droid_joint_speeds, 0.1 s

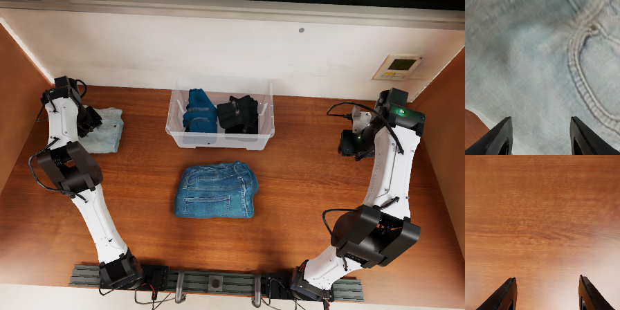R joints -20 104 107 -79 -5 -20, 370 -365 236, 24 1 -97, 2 -100 -1, 41. L joints 26 147 141 -70 -6 -23, 481 510 78, 14 19 -97, 77 -64 -1, 41. Camera -1 -30 893, 45 1 -89, 5 -100 2

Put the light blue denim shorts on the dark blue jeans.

[0.00, 0.00, 0.00, 0.00, 0.00, 0.00, 0.56, 0.01, 0.05, -0.25, 0.27, 0.03, 0.02, 0.57]
